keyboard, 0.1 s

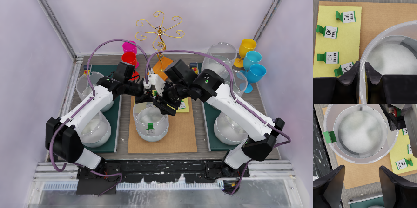R 13 663 366, -62 77 15, 21 -2 98, 54. L -37 746 452, 82 57 9, 7 6 -100, 7. Camera 955, -2 87 49, 100 2 0

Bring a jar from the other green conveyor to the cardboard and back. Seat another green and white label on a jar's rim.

R> d20 r2 w20 i1 e4 j1 x1 L> a12 r15 w5 q3 x7
